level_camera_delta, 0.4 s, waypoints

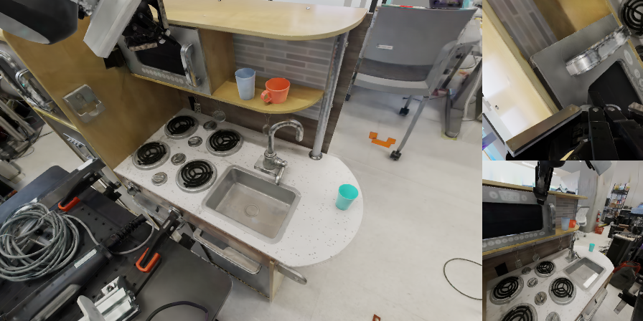R -180 216 561, 48 72 49, -73 64 -23, 0. Camera 602, -7 76 65, 100 9 0

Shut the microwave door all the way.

R500503500500500501500
